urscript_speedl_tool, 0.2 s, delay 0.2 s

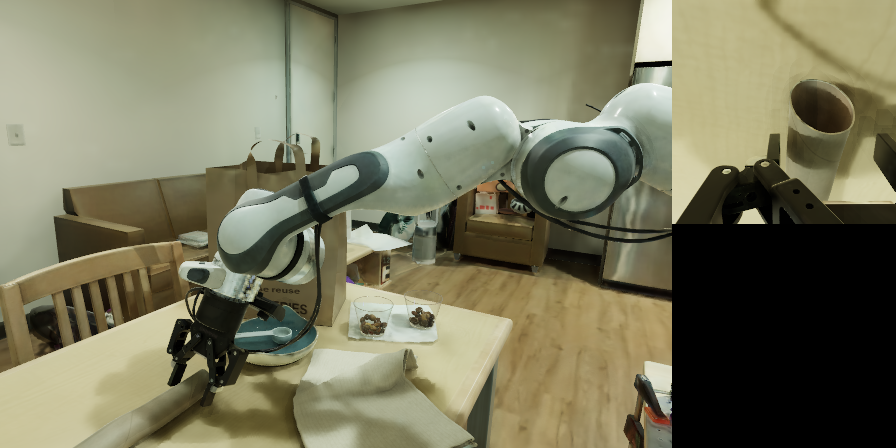R -231 425 633, -34 90 -28, 85 17 -50, 69. Camera 453, 0 22 98, 100 -1 0

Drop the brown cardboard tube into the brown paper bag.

speedl(in_tool([0.000, 0.002, 0.000, -0.01, 0.02, 0.00]), a=5)
rq_move(167)
